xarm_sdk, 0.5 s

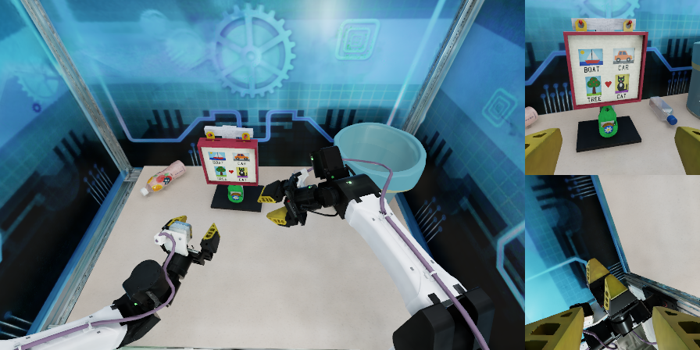R 332 -57 302, 12 87 -48, -31 -43 -85, 46. L 312 119 255, 96 -26 6, -26 -97 1, 79. Camera -42 -63 807, 69 3 -72, 2 -100 -1
right.set_servo_cartesian([331.7, -56.7, 301.8, -119.5, 12.4, -14.8])
right.set_gripper_position(419)
left.set_servo_cartesian([311.7, 118.8, 255.4, 9.1, -86.6, 156.0])
left.set_gripper_position(722)

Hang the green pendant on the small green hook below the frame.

right.set_servo_cartesian([331.9, -56.5, 301.7, -119.4, 12.3, -14.7])
right.set_gripper_position(424)
left.set_servo_cartesian([307.1, 123.5, 247.5, 4.7, -87.7, 160.7])
left.set_gripper_position(725)
